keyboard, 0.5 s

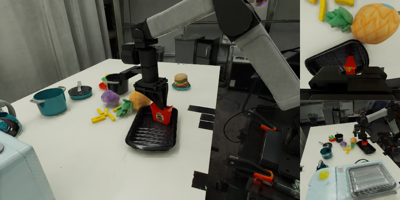R 34 307 536, 5 100 -2, 56 -1 83, 18. Camera 380, -2 47 88, 100 4 0

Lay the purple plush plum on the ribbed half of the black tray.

> a16 r53 w10 i9 q1 j11
